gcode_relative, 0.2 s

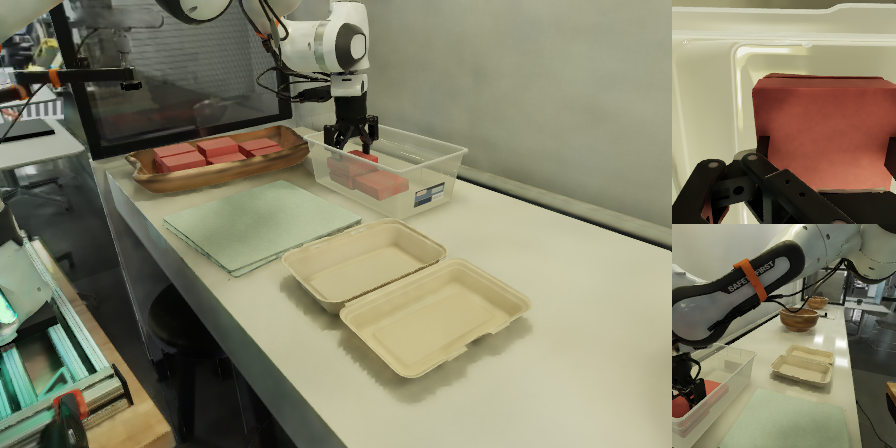R 737 78 49, 0 -1 -100, 100 -9 0, 78. Camera 25 -689 409, 58 68 -45, 75 -66 -5

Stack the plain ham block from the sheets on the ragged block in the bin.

G91 G1 X0.0 Y0.0 Z0.0 A-0.2 B0.0 C0.1 S88.3
